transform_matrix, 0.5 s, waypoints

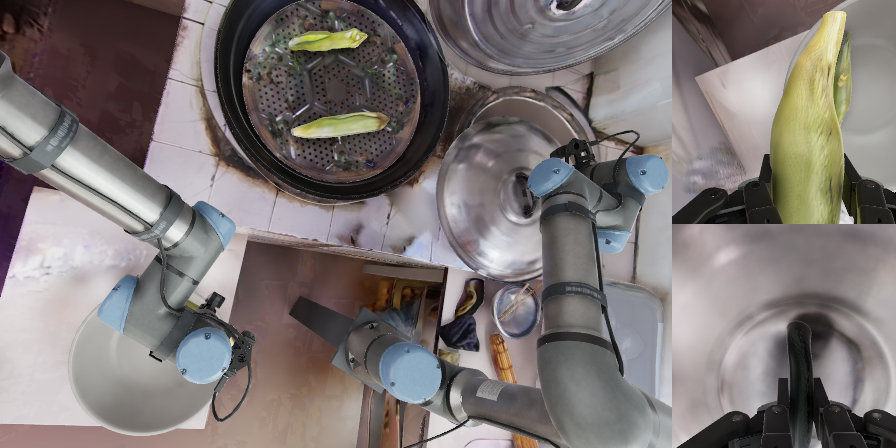R 542 -564 165, 4 -1 -100, 77 -64 4, 17. L -139 -57 86, 1 3 -100, -100 -2 -1, 43. Camera -23 27 1030, 22 -23 -95, 52 -79 31
right matrix: 0.639 0.768 0.041 0.542 0.769 -0.639 -0.011 -0.564 0.018 0.038 -0.999 0.165; gripper: 0.017
left matrix: 0.015 -1.000 0.007 -0.139 -0.999 -0.015 0.033 -0.057 -0.033 -0.007 -0.999 0.086; gripper: 0.043

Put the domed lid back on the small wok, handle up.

right matrix: 0.631 0.776 0.011 0.674 0.776 -0.631 -0.001 -0.593 0.006 0.009 -1.000 0.164; gripper: 0.000
left matrix: 0.234 -0.972 0.001 0.012 -0.972 -0.234 0.030 -0.056 -0.029 -0.008 -1.000 0.138; gripper: 0.002
